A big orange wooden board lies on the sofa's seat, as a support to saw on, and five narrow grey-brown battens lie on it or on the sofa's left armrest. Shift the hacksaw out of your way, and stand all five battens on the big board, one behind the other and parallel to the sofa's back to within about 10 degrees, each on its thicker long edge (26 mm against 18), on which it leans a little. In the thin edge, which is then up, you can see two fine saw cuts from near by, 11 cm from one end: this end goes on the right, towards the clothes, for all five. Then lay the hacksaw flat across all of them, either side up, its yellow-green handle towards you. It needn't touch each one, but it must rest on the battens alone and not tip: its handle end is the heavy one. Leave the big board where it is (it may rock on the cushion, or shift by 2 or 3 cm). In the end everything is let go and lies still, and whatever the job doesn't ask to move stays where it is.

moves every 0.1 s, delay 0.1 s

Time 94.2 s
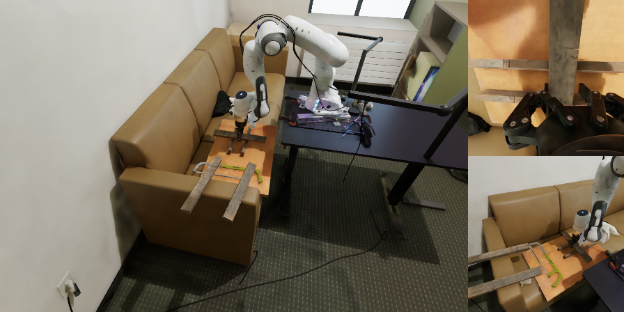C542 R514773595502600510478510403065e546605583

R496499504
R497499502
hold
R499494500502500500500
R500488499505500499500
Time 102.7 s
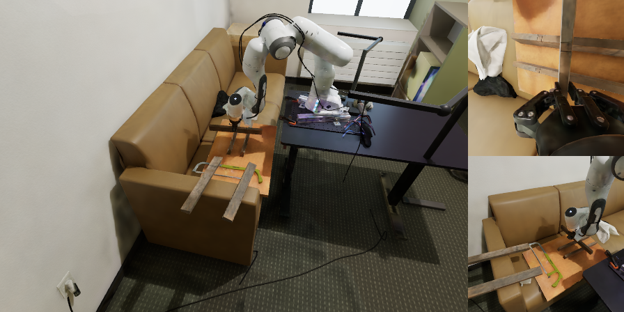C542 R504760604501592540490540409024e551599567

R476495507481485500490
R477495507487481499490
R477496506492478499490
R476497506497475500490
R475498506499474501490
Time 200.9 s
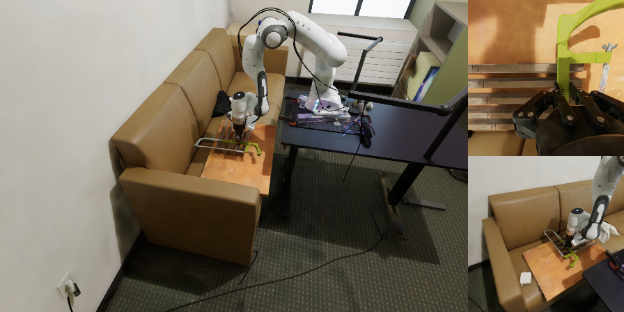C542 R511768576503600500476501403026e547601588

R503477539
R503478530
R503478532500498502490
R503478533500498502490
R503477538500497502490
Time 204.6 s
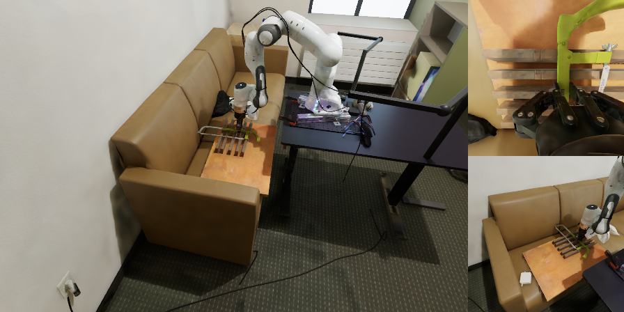C542 R512773613500600500478500402026e549606612

R502501500
R502501500
R502501499500500499518
R502501499499500499518
R502501499499500499518
R502501499499500499510
R502501499
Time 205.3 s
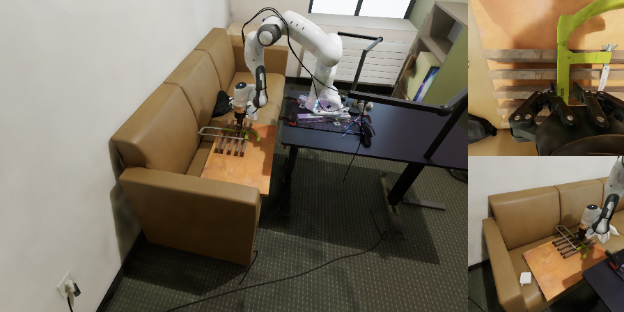C542 R512773613500600500478500402043e549606612

R502501499
R502501499
R502501499
R502502500
R502501500
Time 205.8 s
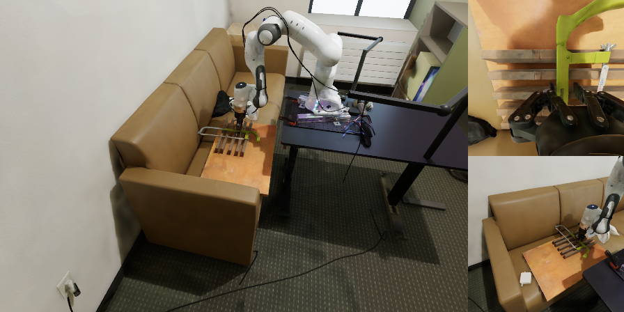C542 R512773613500600499477499403044e550606613

hold
hold
hold
R500499501
R499492501
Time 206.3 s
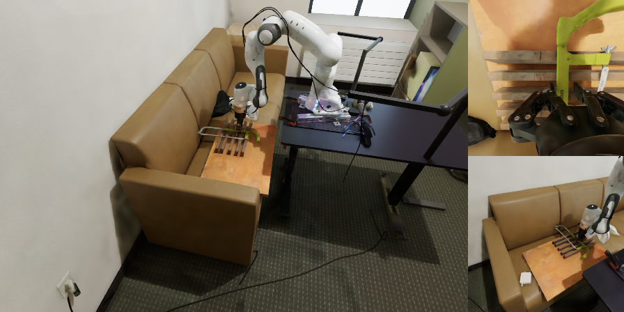C542 R513773613501600499478499402044e550606613

R499485500
R499476500
R501468500
R500456501
R499447502
R496436503501500500513
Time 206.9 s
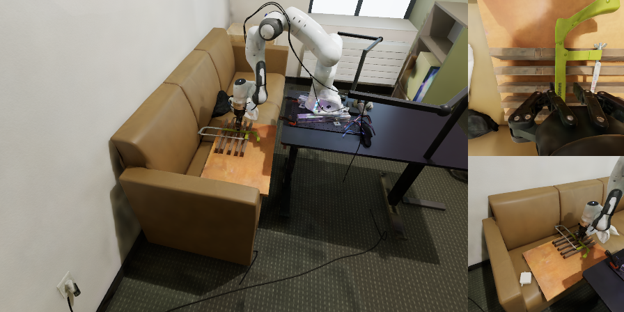C542 R511766613500600499478499402044e552599614

R494429504501500500513e531437505
R493427504501500500519
R492428503500501499510
R494438502500501499513
R496448501499501499505
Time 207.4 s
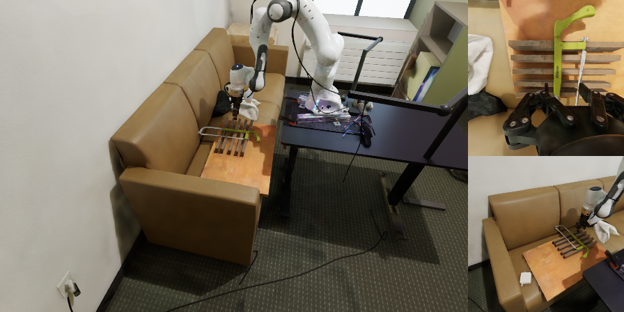C542 R506742615500600500479500402065e562581617

R500468500499502499505
R503483498
R504494497
R503499496
R501499497
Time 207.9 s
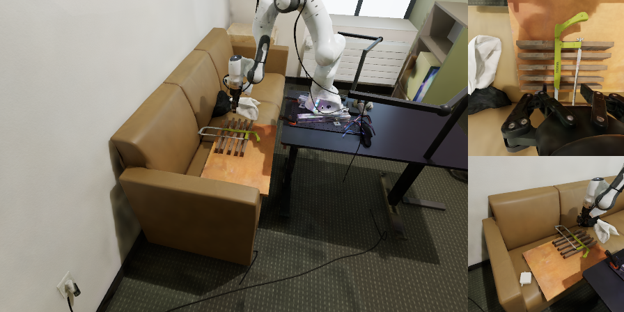C542 R505732616501600501479501402071e568573618

R499499497
R498498498
R498498499
R499498499
hold
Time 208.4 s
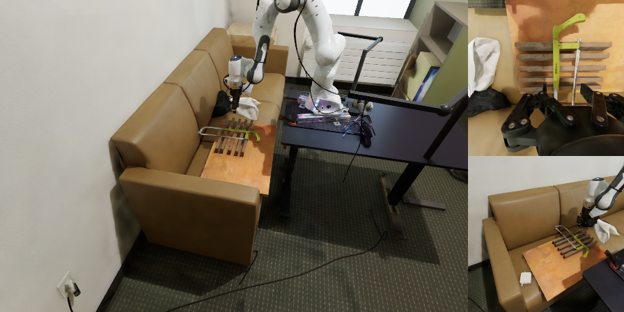C542 R506732615501600499478500403071e568573618

hold
hold
hold
hold
hold
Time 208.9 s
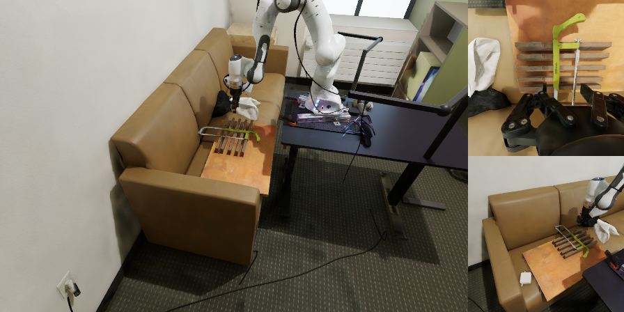C542 R506732615501600499477500403071e568572618

hold
hold
hold
hold
hold
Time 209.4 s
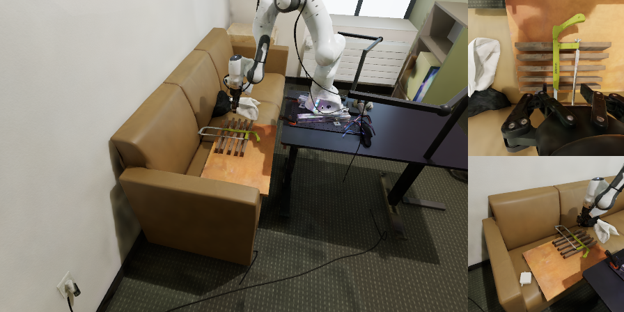C542 R506732615501600499478500403071e568572618

hold
hold
hold
hold
hold
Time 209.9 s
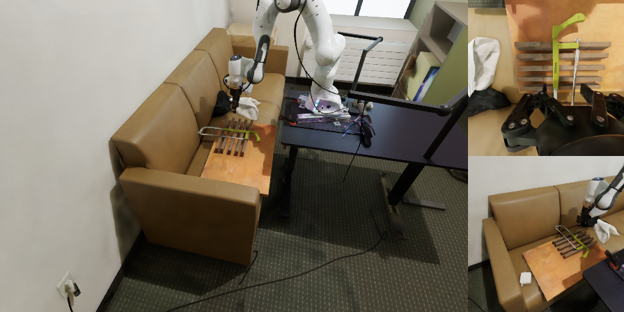C542 R505732615501600499478500403071e568572618

done
